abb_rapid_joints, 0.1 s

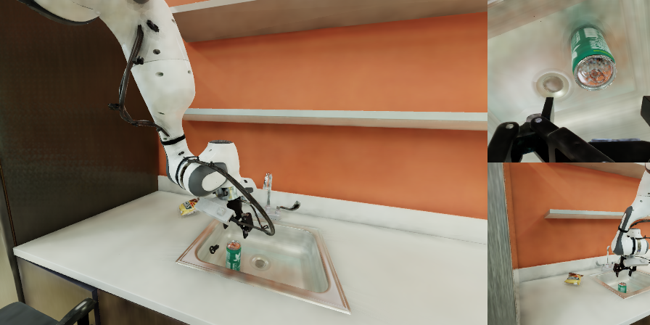R joints -5 20 -9 -139 15 175 -12, 529 -164 47, 25 -9 -96, 31 95 -1, 87. Camera 23 -326 394, 95 27 -16, 29 -96 5
MoveAbsJ [-5.2,20.0,-9.3,-139.3,15.3,174.8,-12.4], vmax, fine, tool0;
g_MoveTo 87.3;

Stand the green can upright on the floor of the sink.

MoveAbsJ [0.8,9.4,-16.5,-145.4,8.6,168.3,-6.7], vmax, fine, tool0;
g_MoveTo 87.6;
